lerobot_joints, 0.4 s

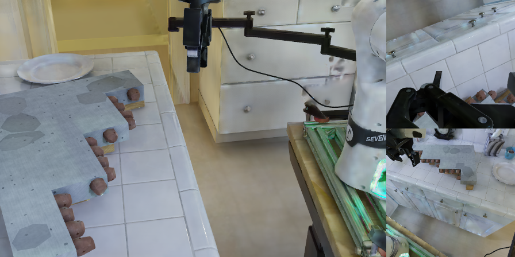R joints 5 -31 -1 -145 18 118 9, 392 91 227, 4 29 -96, 22 93 29, 86. Camera 449 866 569, -5 -86 -51, -100 6 0
{"j1.pos": 4.6, "j2.pos": -30.9, "j3.pos": -0.5, "j4.pos": -145.2, "j5.pos": 17.9, "j6.pos": 117.7, "j7.pos": 9.2, "grip.pos": 98}

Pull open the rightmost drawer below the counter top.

{"j1.pos": 2.4, "j2.pos": -29.0, "j3.pos": -5.1, "j4.pos": -149.4, "j5.pos": 16.1, "j6.pos": 125.0, "j7.pos": -0.4, "grip.pos": 91}
